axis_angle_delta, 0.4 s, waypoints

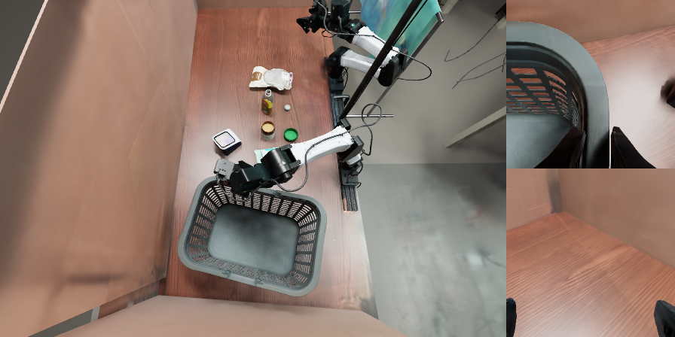R 178 -424 235, 70 -67 -26, -69 -72 -1, 88. L 505 401 291, 68 -18 -71, -23 -97 2, 15. Camera 411 651 1072, 1 -35 -94, -100 0 -1

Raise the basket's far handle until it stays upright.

right position: 0.0 0.0 0.0; rotation: 0.68 0.63 0.39 0.1; gripper: 8.8
left position: -0.6 -0.1 1.6; rotation: -0.25 -0.97 -0.02 13.3; gripper: 1.0
